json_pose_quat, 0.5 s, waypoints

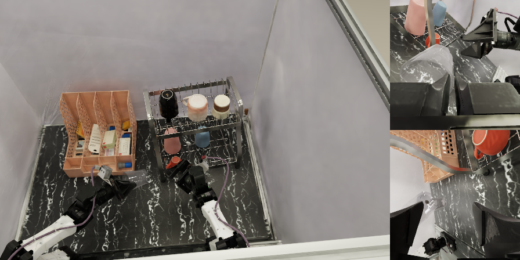R 302 -141 190, 77 47 -43, -16 -51 -84, 88. L 256 26 238, 62 -78 -9, -67 -58 47, 6. Camera -320 -183 1419, 57 -5 -82, -8 -100 0
{"right": {"position": [0.302, -0.141, 0.190], "rotation": [0.410, -0.801, 0.274, -0.338], "gripper": 0.088}, "left": {"position": [0.256, 0.026, 0.238], "rotation": [0.433, 0.721, -0.152, 0.518], "gripper": 0.006}}

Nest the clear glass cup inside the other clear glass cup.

{"right": {"position": [0.335, -0.169, 0.162], "rotation": [0.308, -0.853, -0.076, -0.415], "gripper": 0.089}, "left": {"position": [0.256, 0.129, 0.221], "rotation": [0.234, 0.878, -0.204, 0.365], "gripper": 0.000}}
